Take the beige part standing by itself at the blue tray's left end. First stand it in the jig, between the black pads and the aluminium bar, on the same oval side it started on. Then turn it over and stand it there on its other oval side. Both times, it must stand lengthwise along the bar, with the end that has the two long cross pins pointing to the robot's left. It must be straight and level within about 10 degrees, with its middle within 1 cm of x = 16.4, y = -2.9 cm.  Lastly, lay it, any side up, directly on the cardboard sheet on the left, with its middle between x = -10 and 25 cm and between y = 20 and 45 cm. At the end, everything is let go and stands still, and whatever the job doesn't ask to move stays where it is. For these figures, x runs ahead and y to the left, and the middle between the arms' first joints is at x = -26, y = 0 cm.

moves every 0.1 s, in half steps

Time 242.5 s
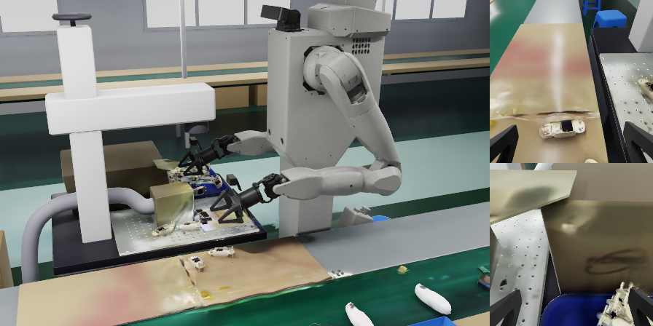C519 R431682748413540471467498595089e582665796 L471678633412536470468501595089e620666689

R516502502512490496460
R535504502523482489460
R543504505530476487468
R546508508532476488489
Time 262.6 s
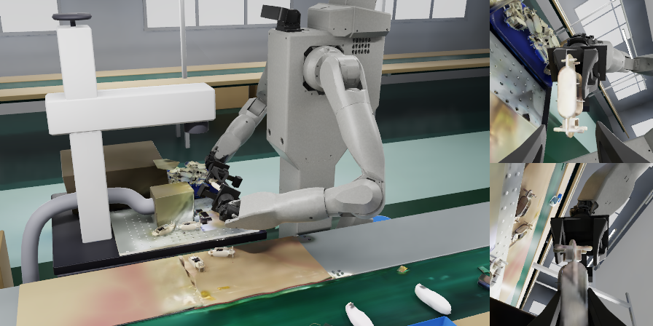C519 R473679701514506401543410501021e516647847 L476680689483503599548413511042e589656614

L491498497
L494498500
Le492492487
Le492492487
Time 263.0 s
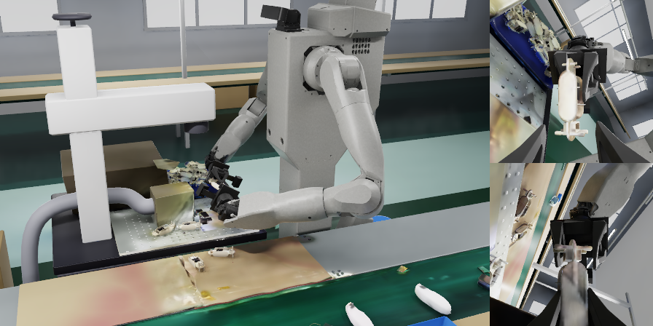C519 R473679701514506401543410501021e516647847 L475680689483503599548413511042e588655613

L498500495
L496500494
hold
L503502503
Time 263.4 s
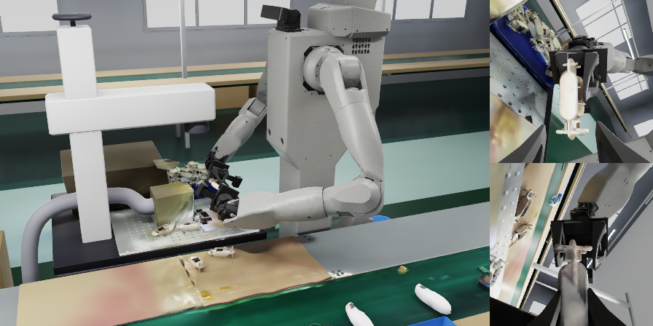C519 R473679701515506401543410501021e516647847 L475680689483504598549413512042e587655613

hold
hold
hold
hold
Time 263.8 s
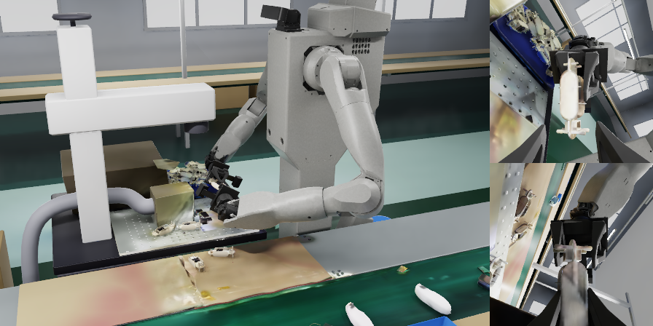C519 R473679701515506401543410501021e516647847 L475679688483504598549413512042e587655613

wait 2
L493500519
L488500534501502498500
L487498538
L488494534e475500498
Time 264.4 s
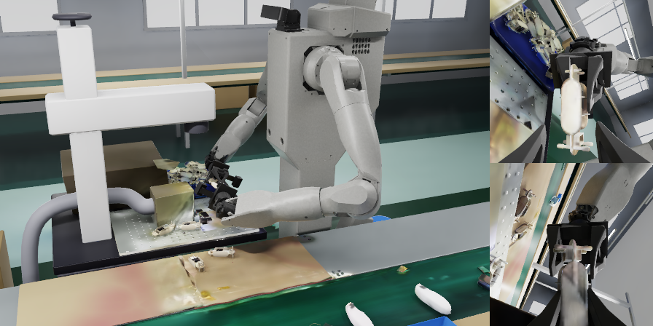C519 R473679701515506401543410501021e516647847 L473680694483504599548413511042e585656614

L491498524e478492486
L493498513
L490498505
L493498513
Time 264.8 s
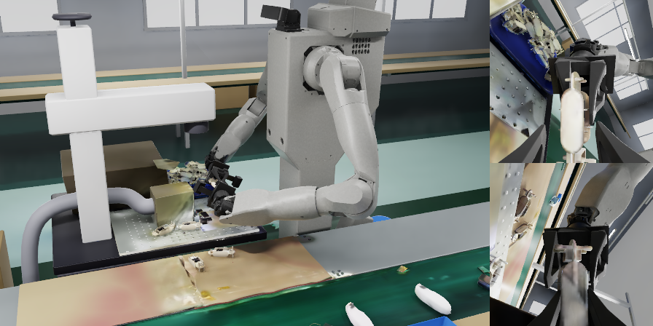C519 R473679701515506401543410501021e516647847 L472680697483504599548413512042e582655613

L496498516e485492488
L498498518e484490486
L497498509
L491496495
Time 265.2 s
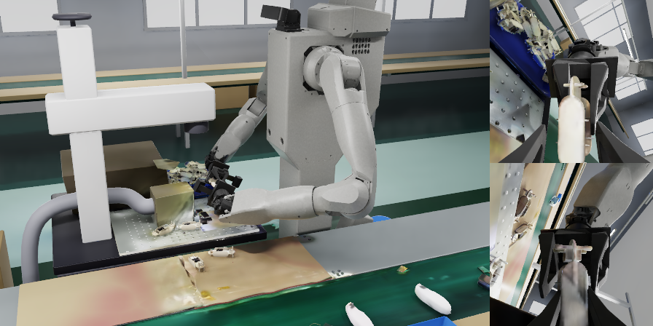C519 R473679701515506401543410501021e516647847 L471680700484503599548413511042e580655612

L496498499
hold
hold
L502500501501500498495
L500500500501500498495
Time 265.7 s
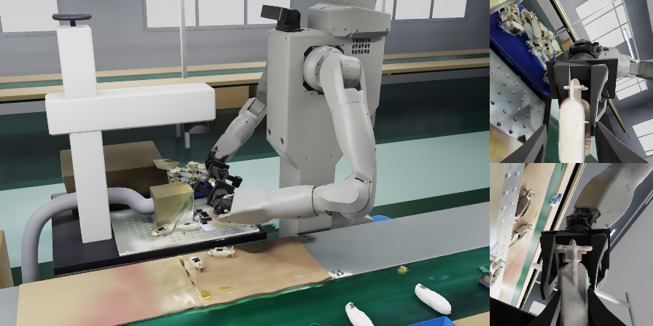C519 R473679701515506401543410501021e516647847 L471680700484504599548413511039e580655612

L500500500502500501492
L500500500502500501492
L502500501500500500492
L500500500500500500492
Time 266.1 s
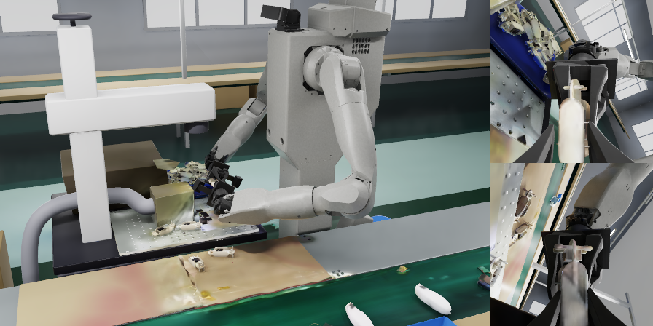C519 R473679701515506401543410501021e516647847 L471680700484503599548413511027e580655612

L500500500500500500492
L500500500500500500492
L500500500500500500492
L500500500500500500492
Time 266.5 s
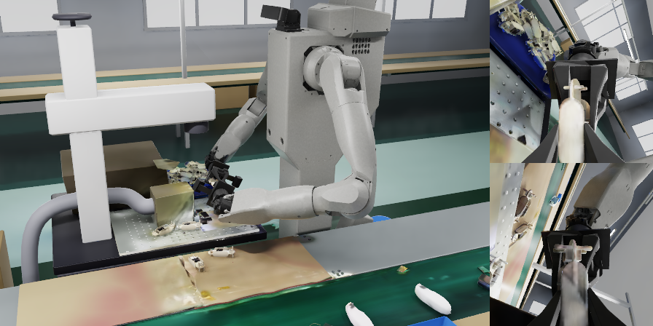C519 R473679701515506401543410501021e516647847 L471680700484503599548413511020e580655612

L500500500500500500495
L500500500500500500506
hold
hold
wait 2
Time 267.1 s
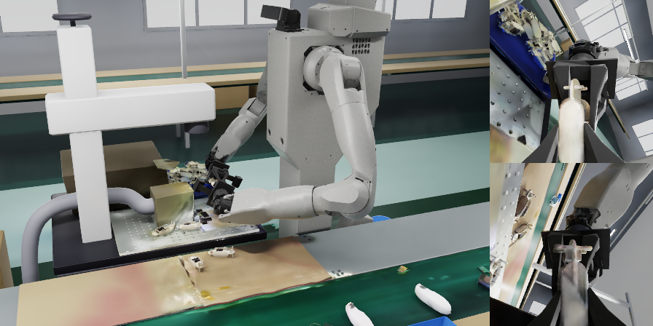C519 R473679701515506401543410501021e516647847 L471680700484503599548413511020e580655612

R500500500500500500514
R502500501498500499509
R500500500500500500505
hold
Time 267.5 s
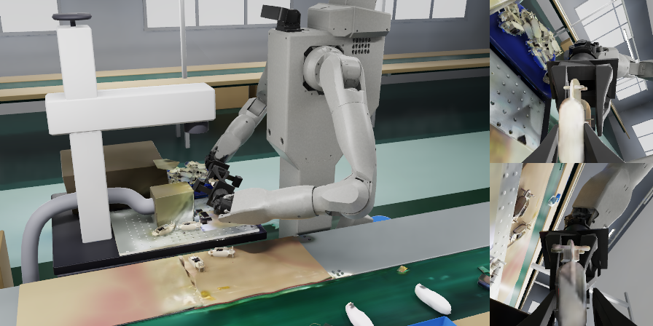C519 R473678701515506401543410501030e516647847 L471680700484503599548413511020e580655612

hold
hold
R494496530500504500500
R490492558500506500500
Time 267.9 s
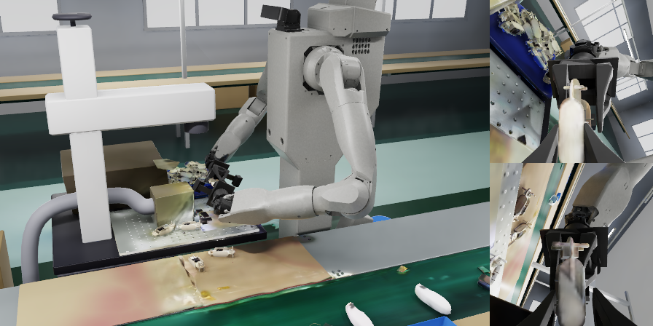C519 R473677704514505401543410501030e516645849 L471680700484503599548413511020e580654612

R488496570500506500500
R485496571502512501500 L500502500492502506500e489482477
R481488570502520501500 L500502500483502513500e485476469
R486484574501522498500 L496498494479504518500
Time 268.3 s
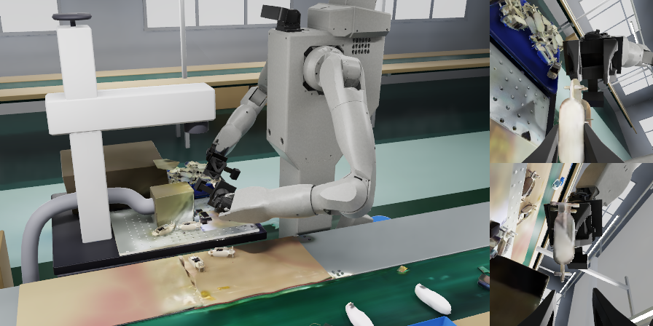C519 R468674717503504400544410497030e518635859 L472681701485509598552416516020e579653609

R498498548503512499500 L491492488487502512500
R495496545503518499516 L495498496485502512500
R482480551500528500516 L499502502478502515500
R489482549501524498509 L503500503482504515500
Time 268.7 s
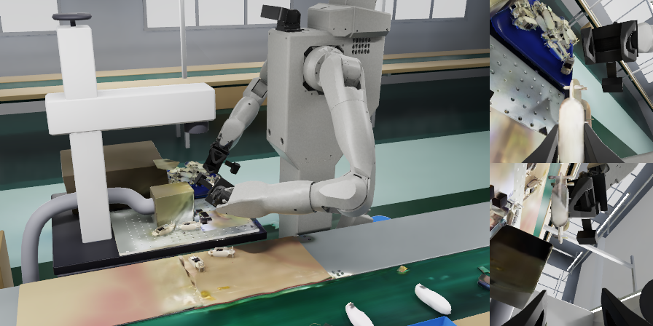C519 R464671727487504401543410491045e521625867 L471681700485520597560424525020e578650606

R493490550505524498500 L498494499481504517500
R485482548503530499500 L495500496473502522500
R493484538500522500500 L498496499482502515500e491480478
R507502517503506499500 L501496503485504514500e490480480
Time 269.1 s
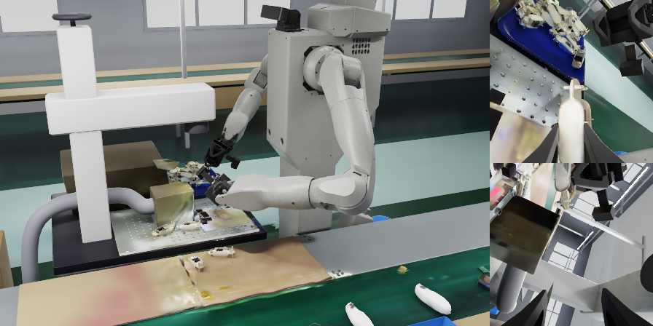C519 R462667734472505404541410484045e522616872 L471682701484532593568435534020e576647603

R505506504 L497502497474504520500
L494498498468504525500
L494492500472506524500
L494498500470506523500
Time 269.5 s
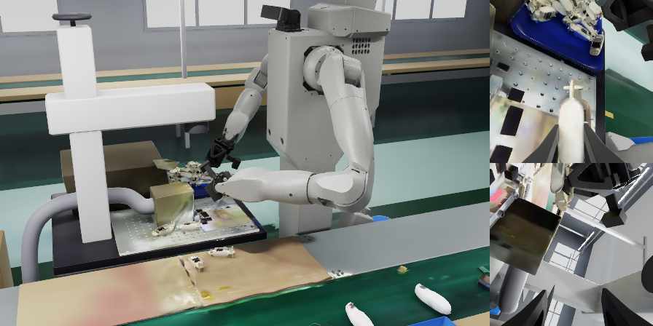C519 R462668735472505404540410483045e522615873 L470683700480548586578455543020e575644600

L496500501470504523500
L496498501470504523500
L496498501470504523500
L496500501470504523500
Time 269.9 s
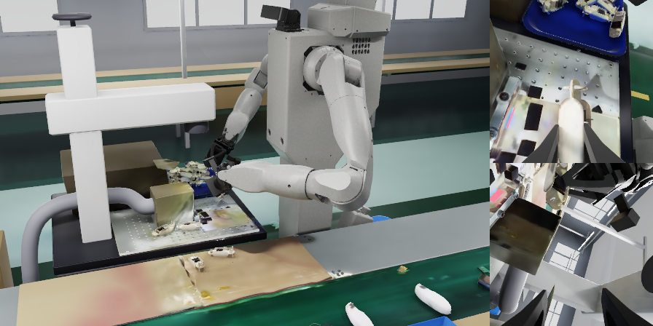C519 R462668735472505404540410483045e522615873 L469684700473561574585479548020e573642598

L493498502470506523500
L492498504471506522500
L489496502470504523500
L483496505470504523500
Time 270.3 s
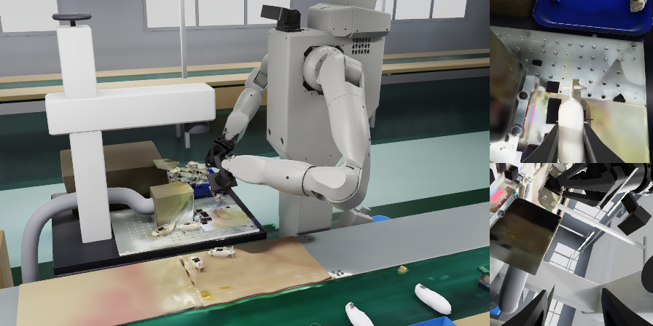C519 R462668735472505404540410483045e522615873 L468685699465572560588503547020e570641597

L483498507470506523500
L474498508470506523500
L469496510472504524500
L462512506478504520500
